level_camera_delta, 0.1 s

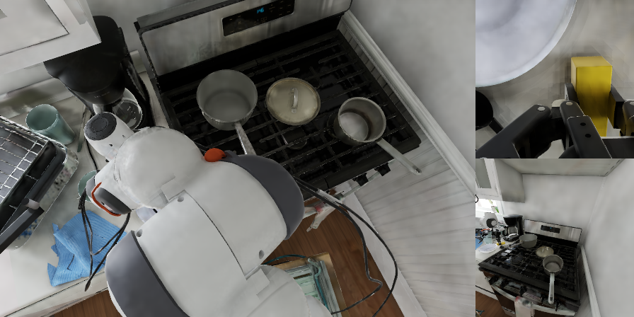R -282 874 277, -3 100 3, -97 -3 22, 27. Camera 894, 2 94 35, 100 -2 0

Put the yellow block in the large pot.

R492467495500500500473
